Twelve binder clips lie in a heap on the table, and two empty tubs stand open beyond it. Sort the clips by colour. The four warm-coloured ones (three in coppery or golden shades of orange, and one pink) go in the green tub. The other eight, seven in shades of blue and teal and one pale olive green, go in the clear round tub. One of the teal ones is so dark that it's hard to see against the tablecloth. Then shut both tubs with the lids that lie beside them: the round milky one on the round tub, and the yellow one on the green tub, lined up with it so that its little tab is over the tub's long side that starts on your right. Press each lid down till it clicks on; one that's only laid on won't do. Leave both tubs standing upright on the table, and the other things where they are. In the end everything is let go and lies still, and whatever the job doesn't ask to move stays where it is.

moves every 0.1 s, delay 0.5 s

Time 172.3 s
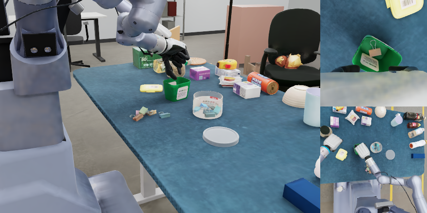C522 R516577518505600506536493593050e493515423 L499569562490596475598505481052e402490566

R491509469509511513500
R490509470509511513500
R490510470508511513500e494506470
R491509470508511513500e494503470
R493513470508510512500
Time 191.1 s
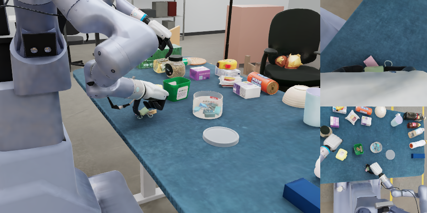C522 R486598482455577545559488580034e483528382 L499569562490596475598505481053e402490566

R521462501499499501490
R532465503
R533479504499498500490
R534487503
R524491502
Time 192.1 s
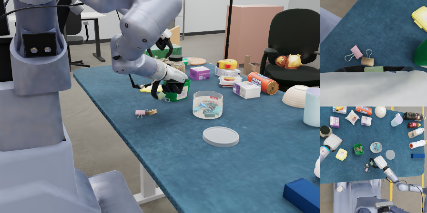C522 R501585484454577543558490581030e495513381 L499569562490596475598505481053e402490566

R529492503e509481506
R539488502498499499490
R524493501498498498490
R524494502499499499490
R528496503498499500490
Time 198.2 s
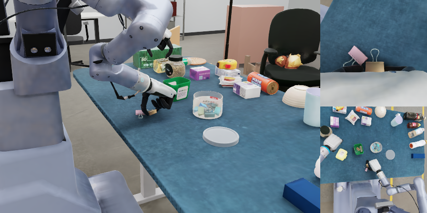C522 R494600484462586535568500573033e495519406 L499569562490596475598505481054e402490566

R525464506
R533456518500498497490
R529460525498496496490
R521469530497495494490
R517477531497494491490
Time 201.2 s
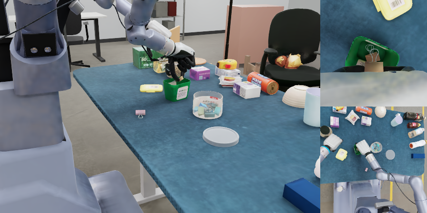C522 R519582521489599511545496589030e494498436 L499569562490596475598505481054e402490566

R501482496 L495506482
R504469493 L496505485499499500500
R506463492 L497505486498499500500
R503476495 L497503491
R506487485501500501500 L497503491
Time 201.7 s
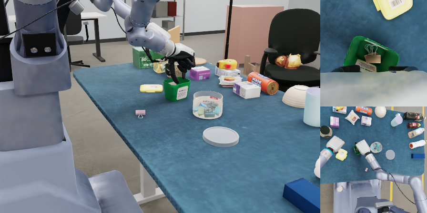C522 R519583521490599510545495589050e494498436 L498571555492596472598504483054e401490566

R510492473 L498504488499499500500
R516492466499500501500 L497505486498498500500
R510494478 L498503490
R510497478 L497503490
R511499472 L497504488498499500500
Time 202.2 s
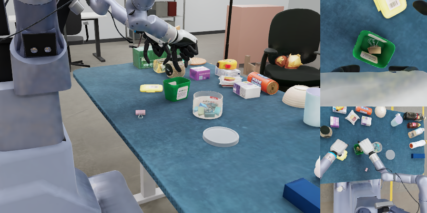C522 R521571518489599511544495589051e499489431 L496573549492595469599503484054e399491566

R516501465500500501500 L497505485
R510500477 L498504490
R510500476 L496506482497498500500
R511499472500499501500 L495508471496497500500
R516500465 L492510464495498501500
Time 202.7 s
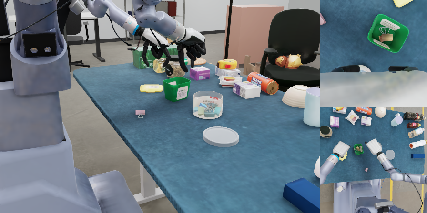C522 R526568505488599510544496590051e504484419 L495574544493594468599502486054e399491566

R510500476 L495507476497499500500
R509500477500500501500 L495507476497498500500
R511499472 L494509471496497500500
R516499465499500501500 L492510464495498500500
R510499477 L495507476497498500500
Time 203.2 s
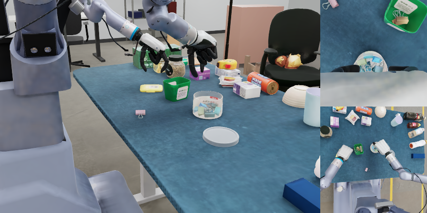C522 R533568490486599511544496590051e506482404 L493577534494593463599502490054e400494565

R510499477 L495507477497498500500e505511496
R513499472 L495509472496497500500
R517499465500500501500 L493510464496498500500
R512498477 L495506475497499500500
R512499476 L495507476497499500500
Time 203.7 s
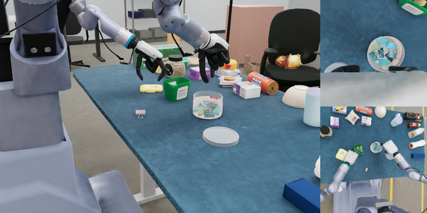C522 R539568476485598510543498590051e505481390 L491581520496590457600501493054e401501563

R512499472 L494509472497497500500
R517499464e484511469 L492510464495497500500
R512498477e488508480 L495506475496498500500
R512499476499500500500 L495509479497498500500
R513499472 L495513476497497500500
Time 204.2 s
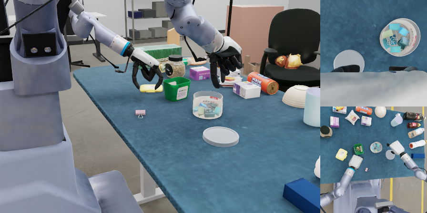C522 R545568463483598510542498591051e502482377 L488585508498588453600501497054e403509560

R516500467500500501500 L493515472496498500500
R510499478 L496511480497498500500
R508498482 L497511491
R508499483 L499510496e502504496
R508499483 L499510498e503503497
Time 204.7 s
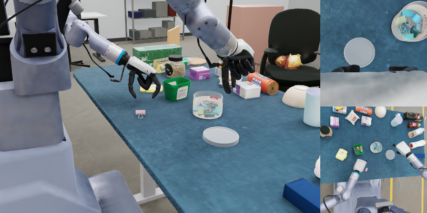C522 R551568449483598509542499591051e495488365 L486590495501585448600500501054e402519553

R505499488501501502500 L499508498
R505499490 L499507498
R504499492 L499506498
R503500493 L499505498
R503500494 L499504498
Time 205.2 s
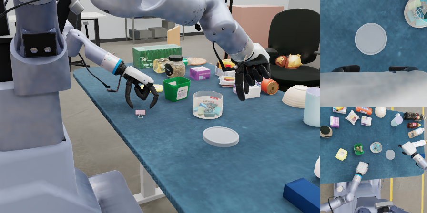C522 R556568438482598509541499591051e487499358 L484595488502583444600500504054e400526547

R503500493 L499504499
R503499493 L500504499
R502499495 L499503499
L499502499e505499502
Le505498502
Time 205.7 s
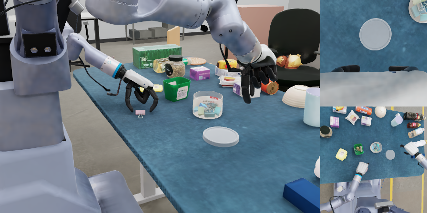C522 R558567433481598509542500591051e485501357 L484598487502583445600500504054e400528546

hold
hold
hold
L500502501500500500491
L500503501500500500491
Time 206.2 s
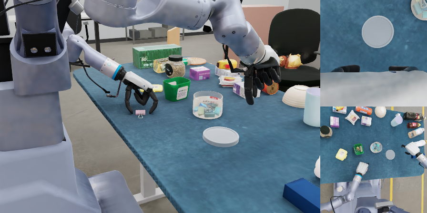C522 R559567431481598509542500591051e485502357 L484599486502583444600500504054e401528545

L500503501500500500481
L499502502500500501481
L499501501500500501481
L500499500500500500482
L500499500500500500483
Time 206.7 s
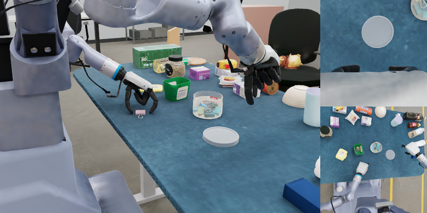C522 R559567431481598510542499591051e485502357 L484599486502583444600500503052e401528545

L500499499500500500491
L500499499500500500491
L504478502505498500491
L507457506509497500490
L519454516511495499490
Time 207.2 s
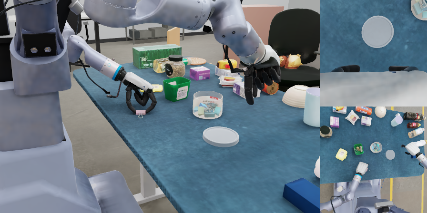C522 R559567431481598510542499591051e485502357 L484600487501583445600500503030e402528546

L527465529514494500490
L528476531512494500490
L526482527510496499490
L524487526510496499490e527487502
L524487527511496499490e527487501
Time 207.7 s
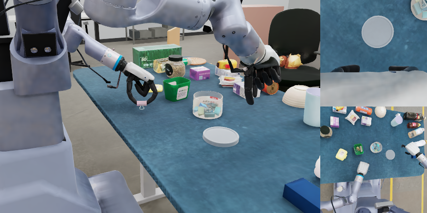C522 R559567431481598510542499591051e485502357 L486590490502589454600501506030e406526547

L524488528511496500490
L524488527510496500490
L524488528511496500490
L522490526510496500490
L519492522508497500490
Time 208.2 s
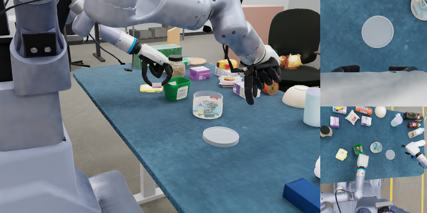C522 R559567431481598510542499591051e485502357 L498580504505596474599499514030e421520548

L515494517507497500490
L508496509504498499490
L505503505
L505508505501500500490
L504509506502499501490
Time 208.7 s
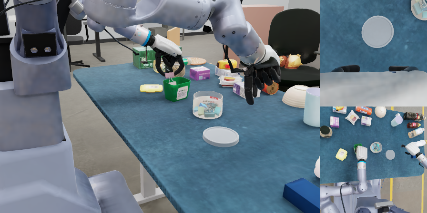C522 R559567431481598510542499591051e485502357 L509575517505600493598497520030e431516547

L503508504
L504506502501500500490
L503506503
L503506503502500500490
L503506503
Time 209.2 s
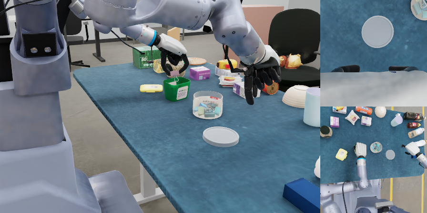C522 R559567431481598510542499591051e485502357 L513576522505600499597495522030e433515546

L502504501
hold
hold
hold
hold
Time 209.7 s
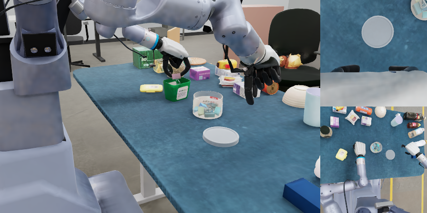C522 R559567431481598510542499591051e485502357 L515579524505600501597495522030e434516545

L501508499500500500540
L501517499500500500540
L499512500500500500523
L498501501500499501508
L494492507500499496505
L489487511500499491500
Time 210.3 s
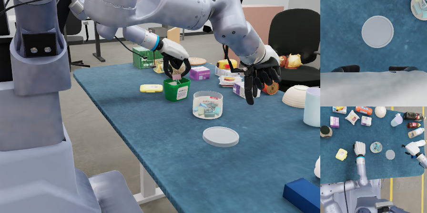C522 R559567431481598510542499591051e485502357 L515580524505600502597494522035e434516545

L481491517500500487500
L480494517499501484500
L474505521498504487500
L472512523497508490500
L478513520499506495500e474491514
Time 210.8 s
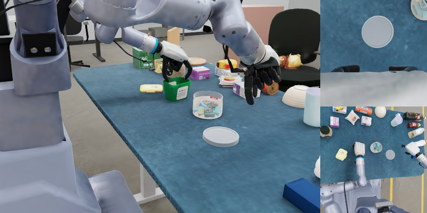C522 R559567431481598510542499591051e485502357 L514581525510599501597490523062e430518545

L479513521499507499500
L478511522496510499500
L478512525499508502500
L481512521499507505500
L484509516496507506500
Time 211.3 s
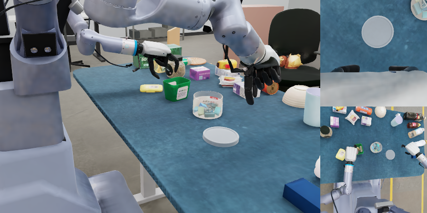C522 R559567431481598510542499591051e485502357 L504580534534594494593467519062e411518553

L485509518498506506500
L490506512499504504500
L492505509499503504500
L493504508498503505500
L494504508499502505500
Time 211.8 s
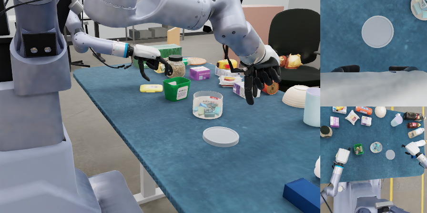C522 R559567431481598510542499591051e485502357 L495585542532593481595469508062e404509560

L495503507500502504500
L495503505499502504500
L495503507499502504500
L495503507499502504500
L497502505
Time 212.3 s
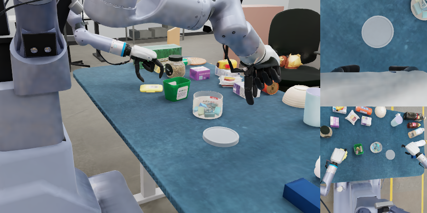C522 R559567431481598510542499591051e485502357 L490588547522594475597478503062e404502563

L500500503
L500500501
hold
hold
L501505501500499500535
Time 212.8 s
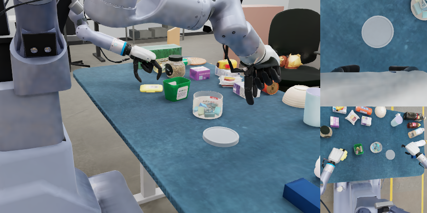C522 R559567431481598510542499591051e485502357 L488590549515595471599484500062e406498564

L501511501500499500535
L501514500499500500517
L502513500500500500505
L502507501
L505503499
L508501500
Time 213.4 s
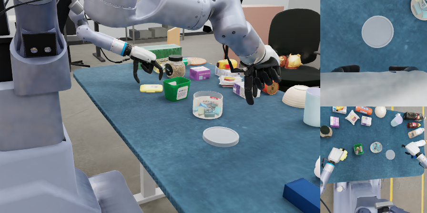C522 R559567431481598510542499591051e485502357 L488591550515595472599485500086e406498564

L508501499
L505503500500500505500
L503506500499500511500
L503503499499500509500
L502502498500501506500
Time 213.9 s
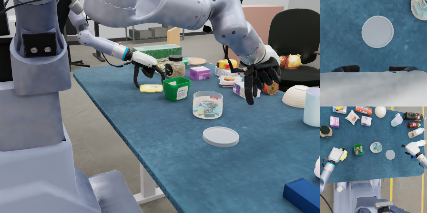C522 R559567431481598510542499591051e485502357 L489596550514595472599485500094e408502563

L499503498500500506500
L500501499500500503500
hold
hold
hold
